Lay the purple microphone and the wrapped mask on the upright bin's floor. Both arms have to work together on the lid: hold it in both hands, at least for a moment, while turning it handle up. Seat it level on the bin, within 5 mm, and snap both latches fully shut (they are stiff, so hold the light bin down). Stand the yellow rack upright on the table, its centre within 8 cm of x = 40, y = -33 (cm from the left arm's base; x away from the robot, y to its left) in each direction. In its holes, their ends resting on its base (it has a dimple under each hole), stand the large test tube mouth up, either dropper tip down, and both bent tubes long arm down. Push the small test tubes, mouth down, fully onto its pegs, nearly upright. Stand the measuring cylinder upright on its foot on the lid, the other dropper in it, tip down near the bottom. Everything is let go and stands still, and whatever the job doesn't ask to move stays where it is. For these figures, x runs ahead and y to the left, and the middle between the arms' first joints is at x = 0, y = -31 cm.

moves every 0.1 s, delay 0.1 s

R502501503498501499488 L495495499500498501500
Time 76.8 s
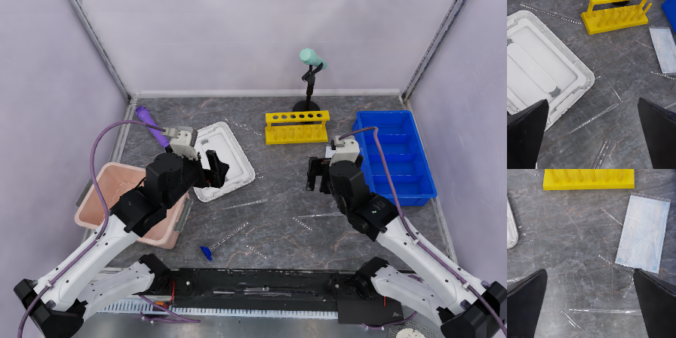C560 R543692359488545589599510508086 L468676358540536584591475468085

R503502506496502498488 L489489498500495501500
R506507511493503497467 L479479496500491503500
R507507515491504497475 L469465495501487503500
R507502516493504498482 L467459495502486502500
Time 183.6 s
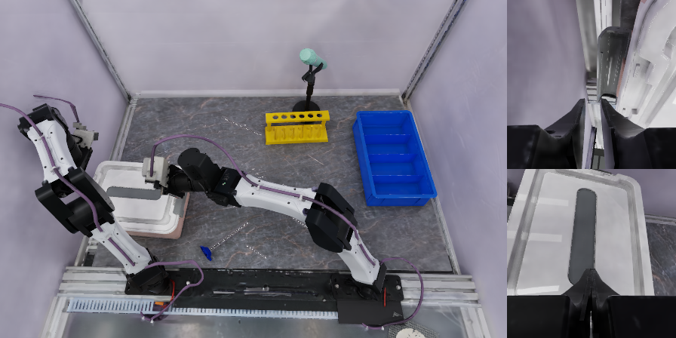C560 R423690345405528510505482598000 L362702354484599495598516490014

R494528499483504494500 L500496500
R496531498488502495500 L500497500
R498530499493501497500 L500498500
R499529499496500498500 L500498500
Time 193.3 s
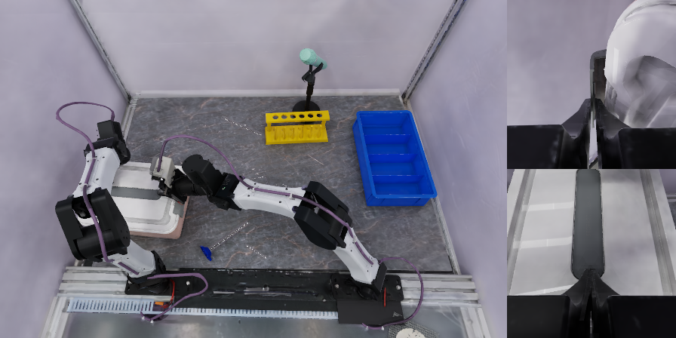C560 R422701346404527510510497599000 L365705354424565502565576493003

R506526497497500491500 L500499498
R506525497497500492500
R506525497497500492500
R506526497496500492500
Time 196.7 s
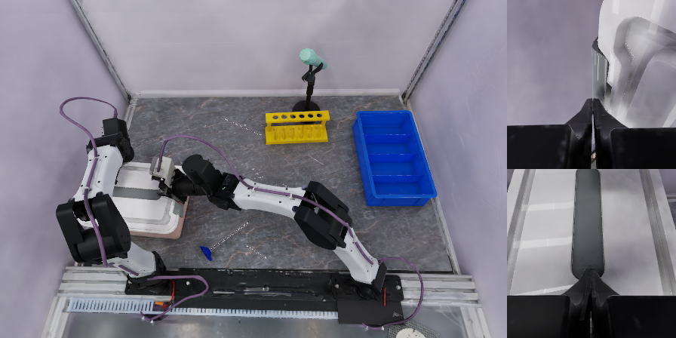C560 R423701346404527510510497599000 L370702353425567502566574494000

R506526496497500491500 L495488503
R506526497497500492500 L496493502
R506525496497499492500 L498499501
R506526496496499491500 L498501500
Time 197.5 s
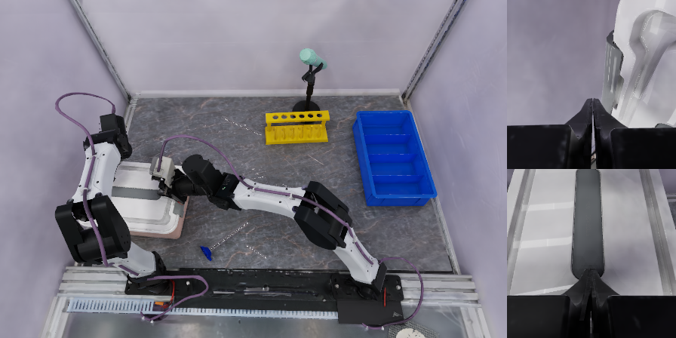C560 R423701346404527510510497599000 L370698353425567502566575494000

R506526497496500491500 L498502502
R506526497496500491500 L499502502
R506526496496500491500 L499502503
R506526497497500491500 L500501503
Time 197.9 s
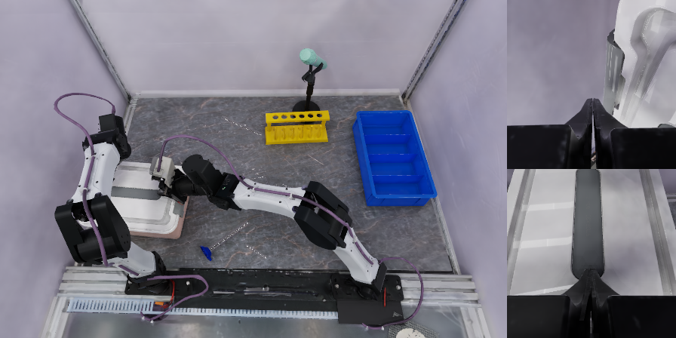C560 R423701346404527510510497599000 L370698353426567502567574492000

R506526497497500492500 L500501503
R506526497497500492500 L500501502
R506526497496500491500 L500502501
R506526496496500491500 L500502501
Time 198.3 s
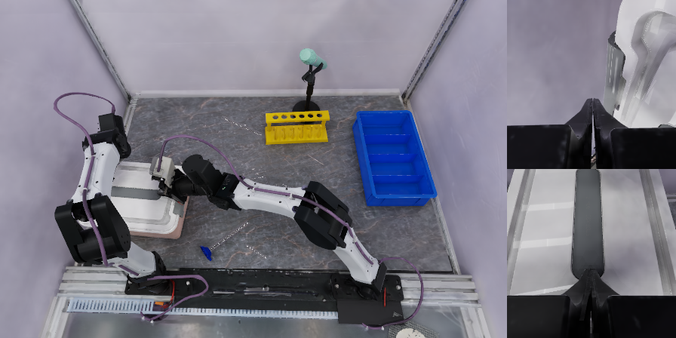C560 R423701346404527510510497599000 L370698354426567502567574493000

R506526496496500491500 L500502500
R506526496497500492500
R506526496497499492500
R506526496496499491500
R506526496496499491500
R506526497496500491500
R506525497497500492500
R505525495497500492500 L500497500
R505526494497500491500 L500493500
R506526490496500491500 L500485500
R505526486496500491500 L500478499
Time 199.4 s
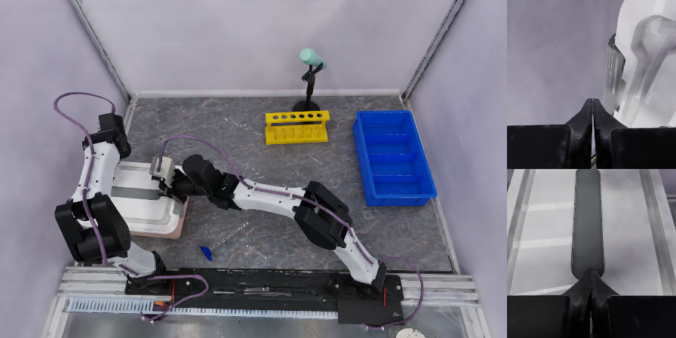C560 R423701346404527510510497599000 L370698354426567503567574493000

R505526483496500491500 L501478497
R504526481496500491500 L501483495
R503526477496500492500 L502491494497500500500
R502526474496499492500 L502495494497500500500
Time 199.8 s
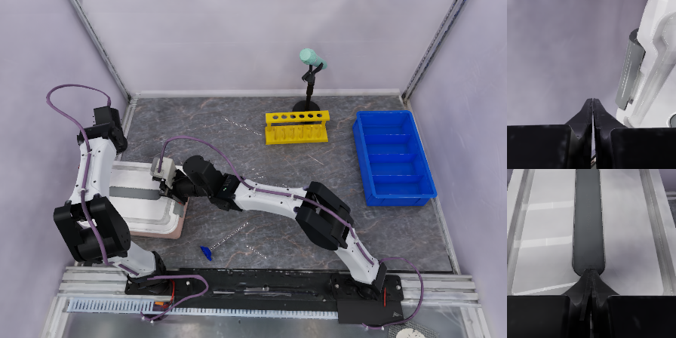C560 R423701346405527512511497599000 L369692355425566504566575495000

R501526472496498492500 L501497495
R500526471496498492500 L501497496
R499526472495497492500 L501497496
R499526471495497492500 L501497496
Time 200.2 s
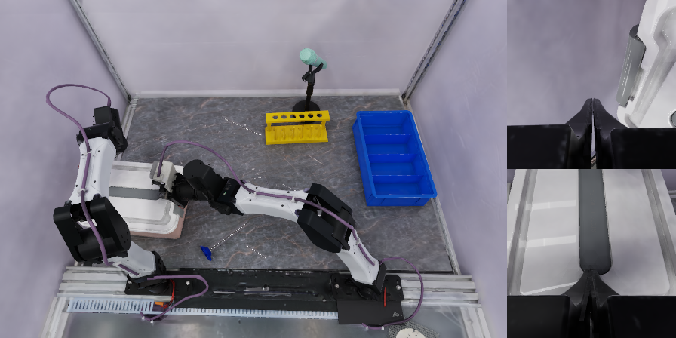C560 R424701343405527514513496599000 L369692355426567503566574494000

R499526471495497492500 L501497497
R500526472495497492500 L501497498
R500526473495496492500 L500497499
R500526474495496492500 L500497500
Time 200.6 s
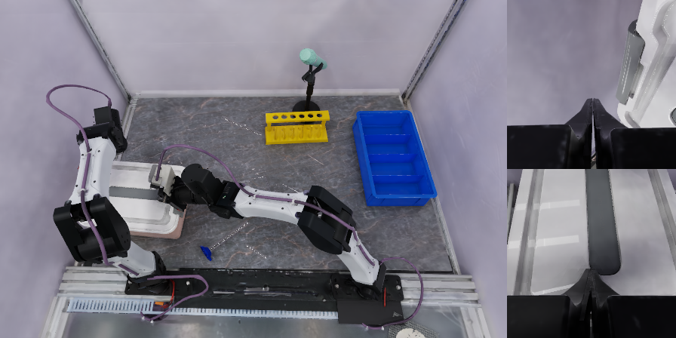C560 R423701341405528514513496599000 L370692354426567502567574492000

R500526476495496492500 L500497500
R501526477495497492500 L500497500
R501526478495496492500 L499498500
R501526478495496492500 L499498499
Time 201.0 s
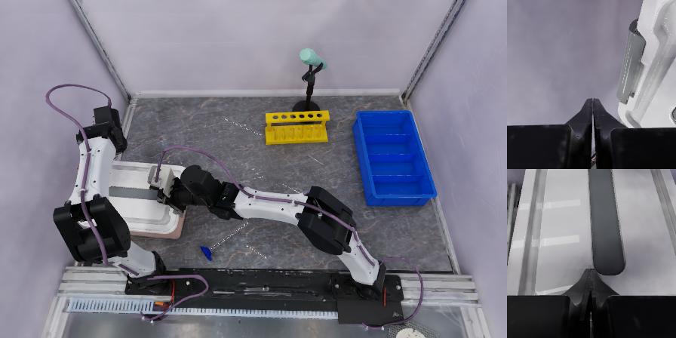C560 R423701340405528514514496599000 L370692354426567502567574492000

R500526479496496492500 L499498499
R501526479496496492500
R501526479496496492500
R500526479496496492500
R500523480496496492500
R499519481496496492500
R496510484496496492500
R494500487496497492500
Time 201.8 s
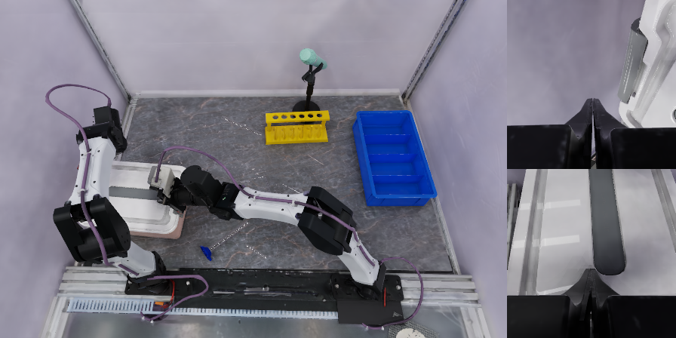C560 R423701340405528514514496599000 L369691354425567502566574493000

R493491491496497493500
R492480495497497496500
R499468498498497500500
R506456500500497503500
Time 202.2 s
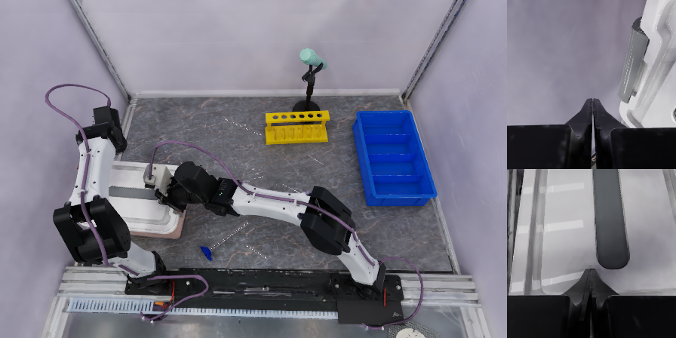C560 R424701339408538512513499599000 L370691353425567502566575493000

R505457500501497506500
R513449503501499507514
R518441507502501508506
R521440510503504510506 L504500503501501498500
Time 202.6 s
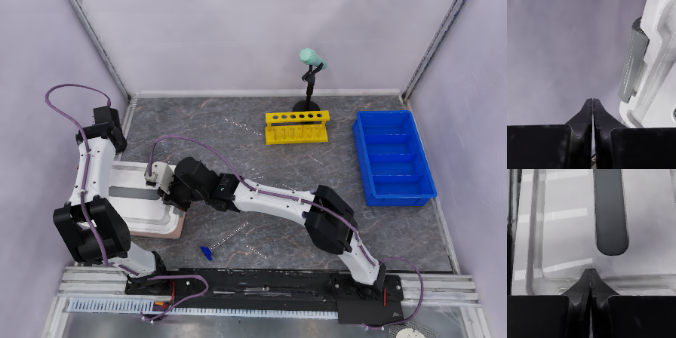C560 R428701339411544510513502599005 L370691353425567502566575493000

R522443513503506510500 L508500505501501496500
R521452514503508509500 L519498511503503491500
R519461517503509508500 L529498516505504486500
R521467521502511507505 L540503521505505480500
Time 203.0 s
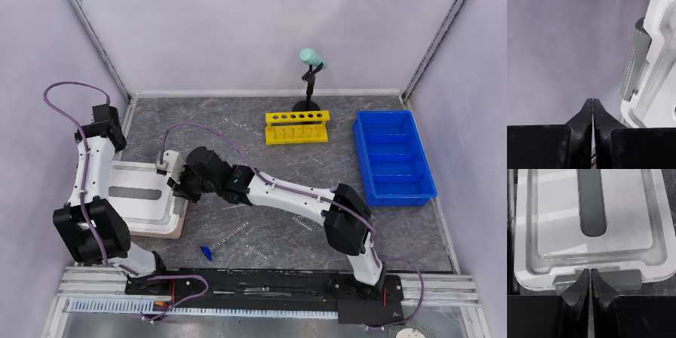C560 R437693343412544515518503598003 L371689355426567505567574494000

R524468524502513507505 L547509522503505476500
R528465528503515507507 L547515521501504475500
R531463530503517508505 L548518519499503475500
R526462527504515508500 L542518513498502478500
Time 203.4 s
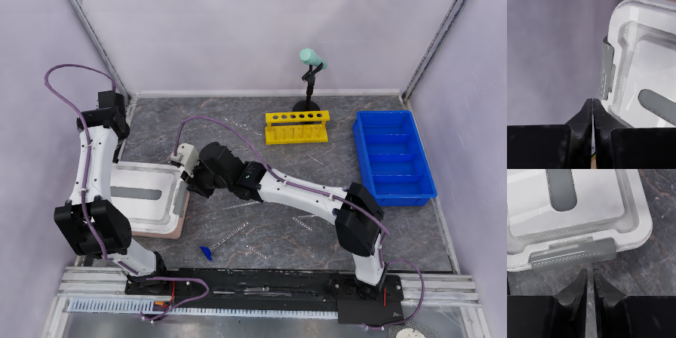C560 R447695349416549524530504595009 L381686362438577515577563495000

R527465528504515508500 L540517512498502479500
R527468529504515508500 L539517512497501480500
R530472529503515507500 L540516513497501480500
R532472531504516507507 L541516515497501480500
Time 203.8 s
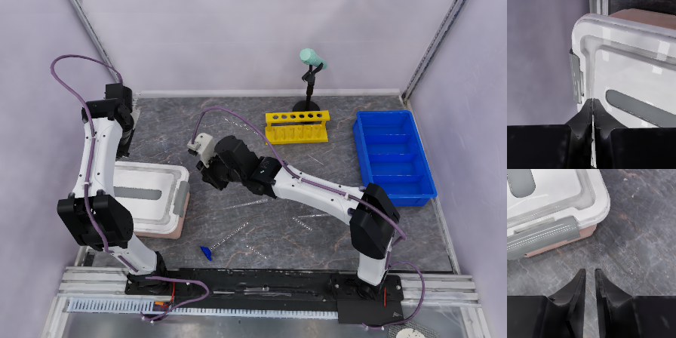C560 R458694356422551536544504590011 L391687367451585518586551494000

R531470532504517507507 L541516513496501479500
R532471532505517507505 L541515513496501479500
R520470525505513507500 L533514509496501483500
R521473525505513507500 L534515508496501483500
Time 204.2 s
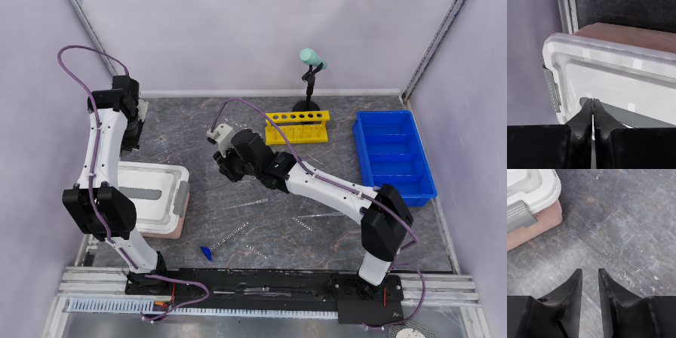C560 R470695364430553547558504582017 L400688372464591520592538492000

R522474526505513507500 L535516508495501483500
R528476529505515506500 L538515512495500481500
R533476533505516506500 L540516514495500480500
R533475534506516506500 L541517513494500479500
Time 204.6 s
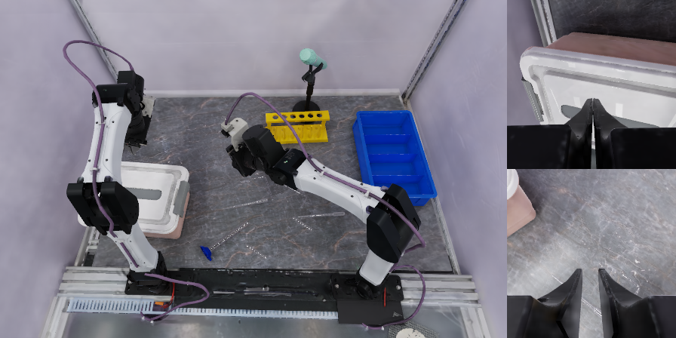C560 R480697370437556554568504574017 L407689376475595520596527491000

R530477532506514506500 L541517510493500480500
R530478532506514506500 L538517508493501481500
R530479532506515505500 L536519506493500482500
R530479532507515505500 L533519505493500483500
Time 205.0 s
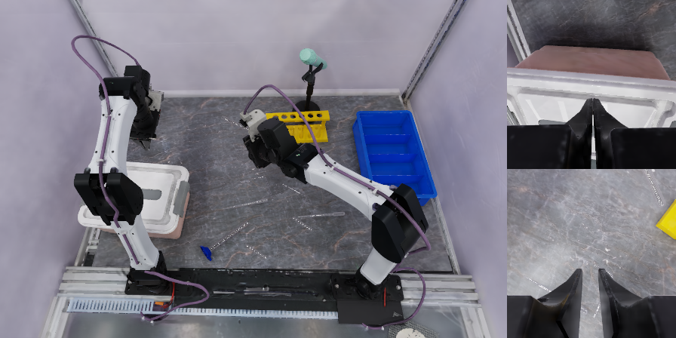C560 R492698379447558562578504563017 L415692381488597519598514490000

R531480533507516505500 L527520503494500486500
R531480533507516505500 L522522501494500489500
R532480534507516505500 L518523499495500491500
R520477527508512505500 L515522498495500492500
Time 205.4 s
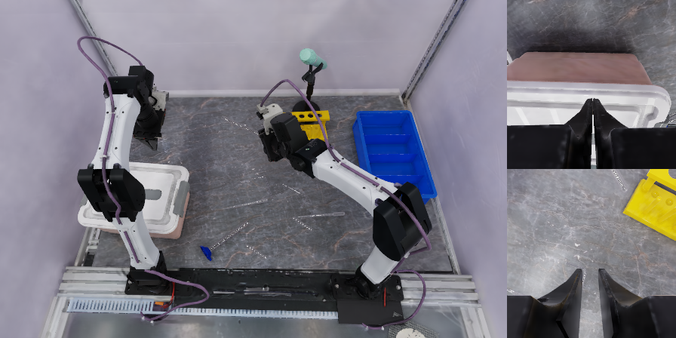C560 R504701386459560568586503550017 L419695382495598517599506489000

R520481527508512505500 L514523497495500493500
R522484528508512504500 L512522498497500494500
R528488533507514504500 L512524497497500494500
R533489538508516503500 L511523496498500494500
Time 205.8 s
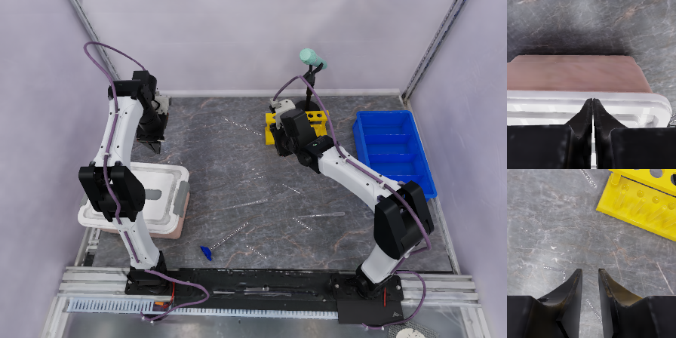C560 R513703391467561572592502540017 L420700382497599514599505489000

R533491540508517503500 L511518497500500494500
R530496540507517502500 L511515497501500495500
R517495533507512503500 L511510498501500495500
R517495535508513503500 L510508498500500495500
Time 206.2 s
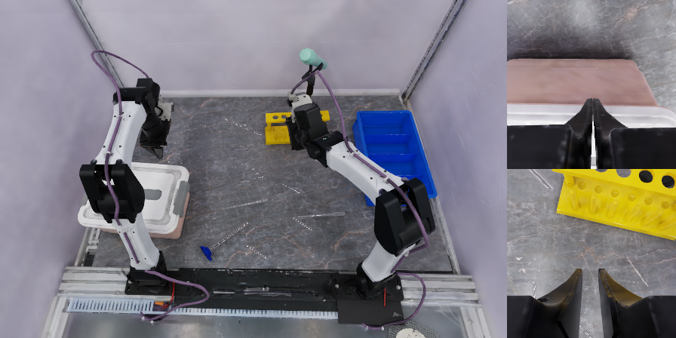C560 R526706398480563575597500525017 L420706381497599513599504489000

R518493538509514503500 L510507498500500495500
R521493541510515503500 L510508496499500495500
R518496544510514503500 L510507495498500495500
R510493544512511503500 L510504495499500495500
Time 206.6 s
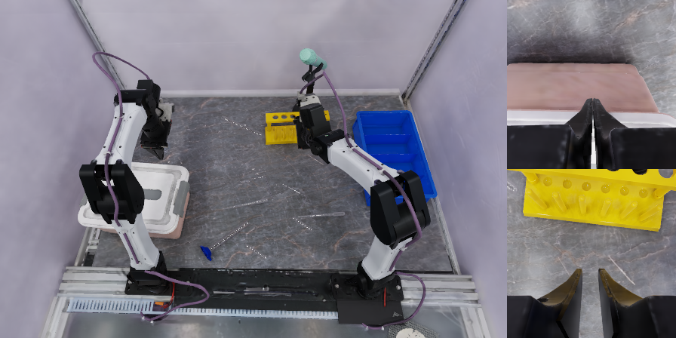C560 R535713402491567574599498513017 L420707382497599514599504489000

R502488542513508504500 L510503495499500495500
R496484541514505504500 L510503495499500495500
R493480539515504505500 L510503494498500495500
R492478538515503505500 L509503495498500495500
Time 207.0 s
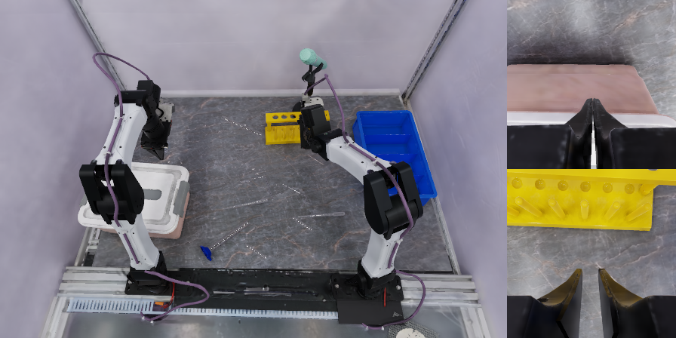C560 R539720406497568573600497507017 L421707381498599514599503489000

R491477536515502505500 L508502496499500496500
R491477535514502505500 L505501497
R491476534514502504500 L502500498
R491476533514502504500
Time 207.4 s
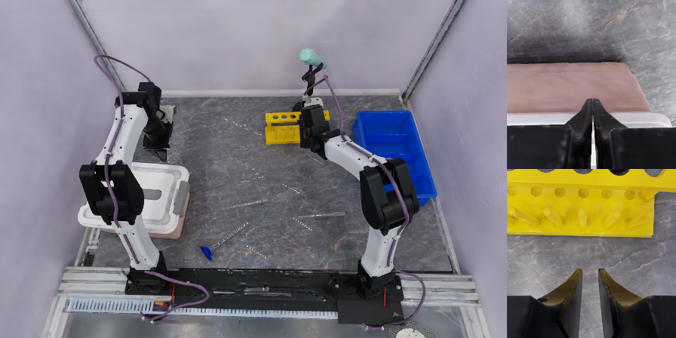C560 R539722408498567574600497506017 L423708380502599513599499489000

R491476533514501504500
R491476531514501504500
R492474530514501504500
R491472529514501504500
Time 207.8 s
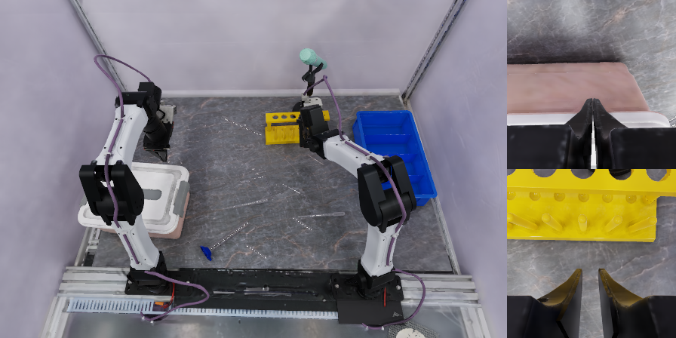C560 R539724410498567574600497506017 L423708380502599513599499489000

R491472528513501504500
R492472527513501504500
R492472527513501504500
R493474524512501504500
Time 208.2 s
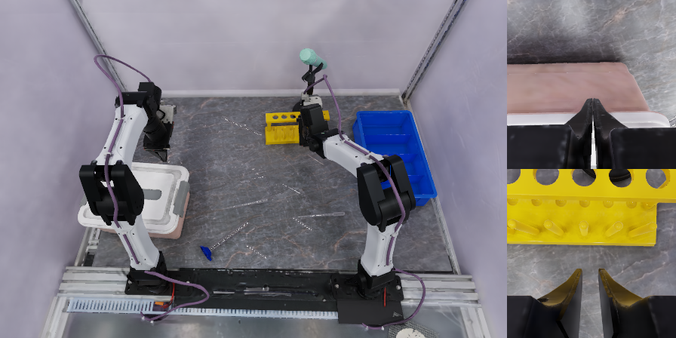C560 R538723412497565576600498505017 L423708380502599513599499489000

R495480518509501503500
R497488511506501501500
R499495505503500500500
hold
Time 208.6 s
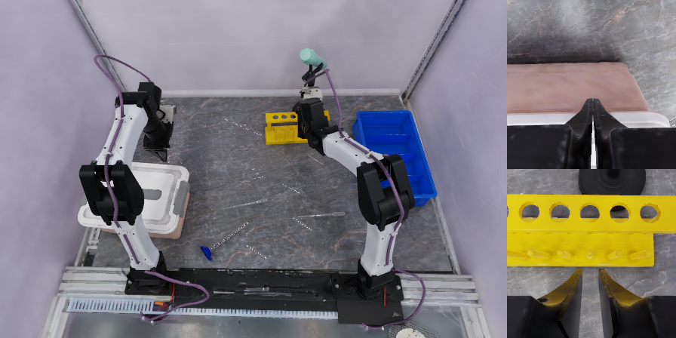C560 R537717417496558581600500504017 L423708380502599513599499489000

R500502499
R500503498
R500503498
R500503498
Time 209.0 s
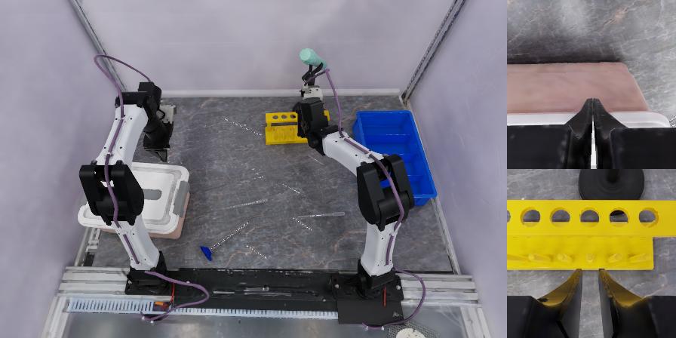C560 R537716418497557582600500504017 L423708380502599513599499489000

R500503498
R500503498
R500503498
R500503498
R500503498
R500503498
R500503498
R500503498
R500503498
R500503498
R500503498
R500503498
R500503498 L501500498
R500502498 L500500496
R500502498 L500500492
R500502498 L500501488
L500503485499499500500
L500506484
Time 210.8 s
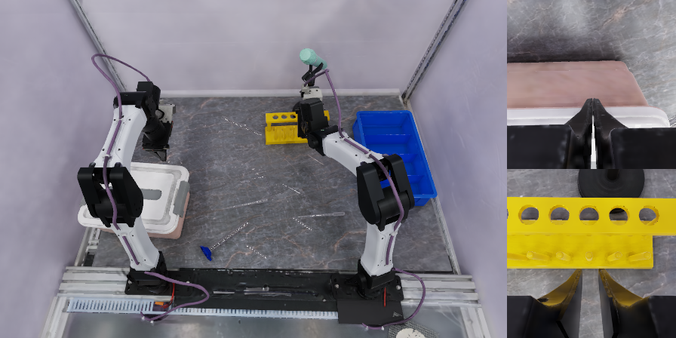C560 R537717417497558582600500504017 L423706379502599514599499489000

L499508487
L499509488
L499509486497499500500
L499510485496500500500
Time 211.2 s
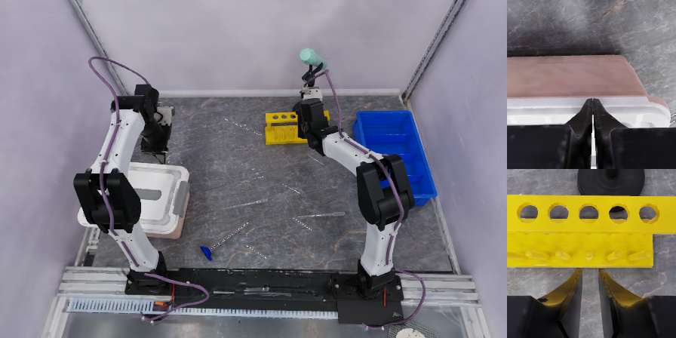C560 R537717417497558581600499504017 L423705377502599516599499489000

L500510482495500500500
L499510481495500500500
L500511479494500500500
L499511479494500500500
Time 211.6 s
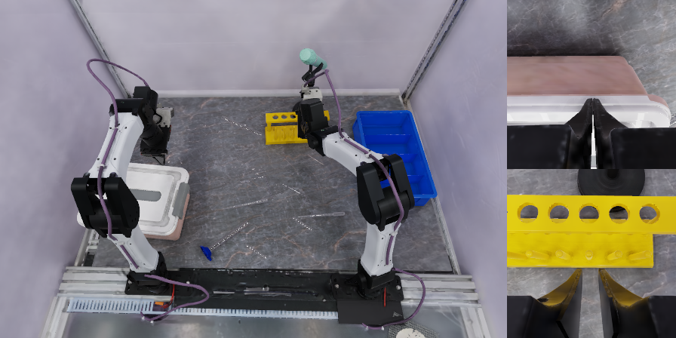C560 R537717417497558581600499505017 L423705375503598518599499489000

L499511479494500500500
L499511479494500500500
L499511481494500500500
L498511483494500500500
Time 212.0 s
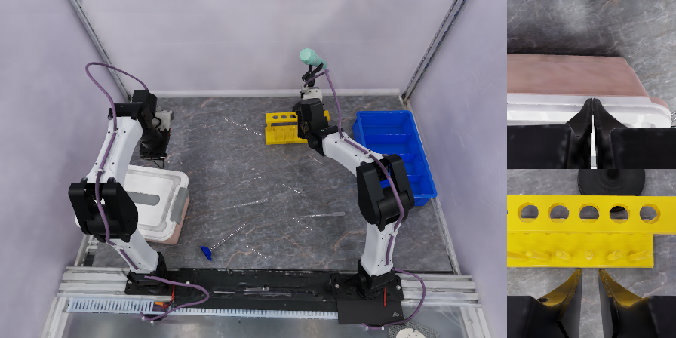C560 R537717417497558581600500505017 L423705372503598518599499489000

L499511488494500500500
L499510491494500500500
L499508497494500500500
L500506502494500500500
L500501506494499500500
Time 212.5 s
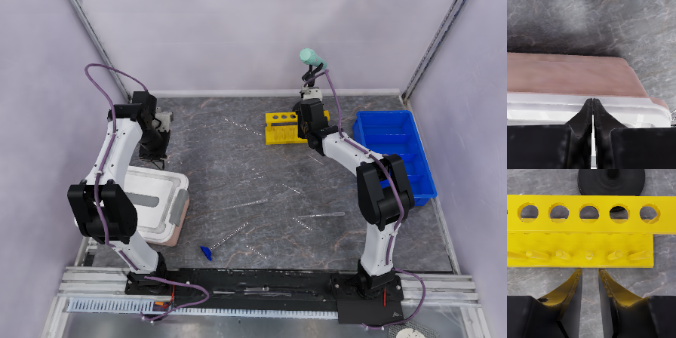C560 R537717417497558581600500505017 L423705371503598518599499489000

L500497509494499500500
L500491506495500500500
L500485502495500500500
L500478498497500500500
